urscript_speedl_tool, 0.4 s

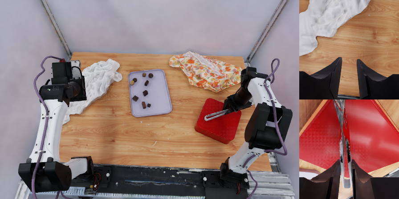R 367 872 456, -1 100 2, 32 2 -95, 17. L -303 736 467, -5 77 64, 100 0 8, 23. Camera 976, -1 86 52, 100 1 0

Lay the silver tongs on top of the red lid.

speedl(in_tool([-0.005, 0.003, 0.029, 0.00, 0.00, 0.00]), a=5) # right
rq_move(255) # right
speedl(in_tool([0.000, 0.000, 0.000, 0.00, 0.00, 0.00]), a=5) # left
rq_move(188) # left
